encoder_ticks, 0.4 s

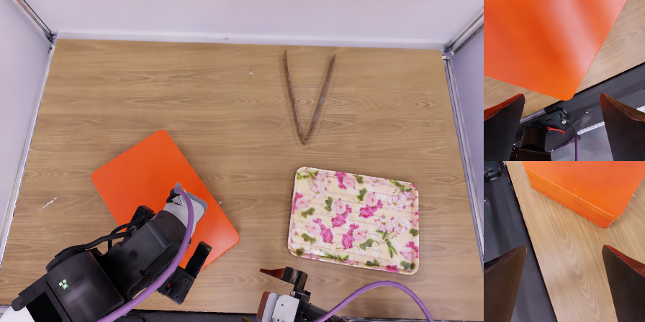R joints 69 45 24 -2 -1 0, 102 -29 142, 32 86 -40, 94 -35 1, 86. L joints -48 73 66 -65 -4 -18, 160 135 158, 27 -18 -95, -48 -88 3, 86. Camera 171 3 752, 29 1 -96, 3 -100 0
2829,2564,2321,2027,2042,2045,86,1507,2876,2797,1308,1998,1842,86

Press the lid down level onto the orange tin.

2828,2564,2321,2027,2042,2045,86,1534,2796,2788,1268,1972,1867,86
